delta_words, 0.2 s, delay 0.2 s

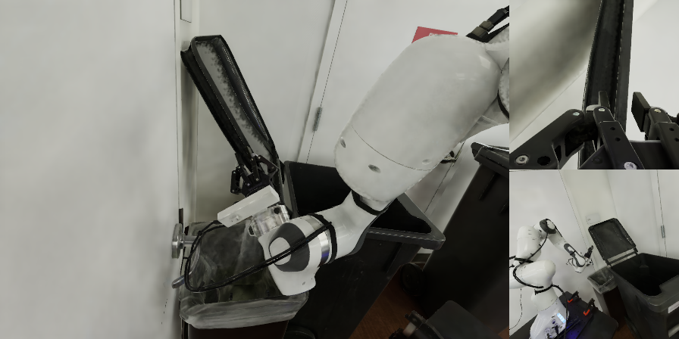R 5 270 593, -42 -50 76, 76 -65 -1, 29. Camera 591, 6 46 88, 99 -12 0

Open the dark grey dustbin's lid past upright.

R right 2 up 1 near 1 tipaway 0 close 1
